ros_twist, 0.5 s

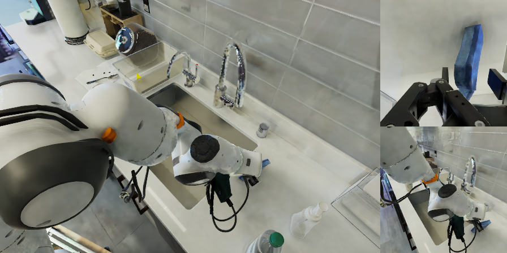R 503 -384 58, 45 -40 -80, 68 74 1, 56. Camera 71 -327 762, 58 24 -77, 39 -92 0

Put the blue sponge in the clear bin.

twist: {linear: {x: -0.014, y: 0.009, z: 0.000}, angular: {x: 0.00, y: 0.00, z: 0.00}}
gripper: {position: 0.056}
